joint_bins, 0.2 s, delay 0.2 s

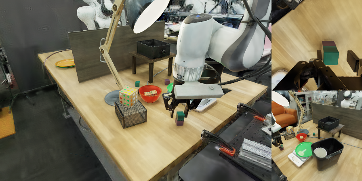R joints 11 15 3 -160 -58 176 105, 321 140 48, 7 -4 -100, 58 81 1, 49. Camera 29 567 434, 69 -53 -49, -61 -79 -2

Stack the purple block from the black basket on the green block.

118 105 129 118 172 121 64 145
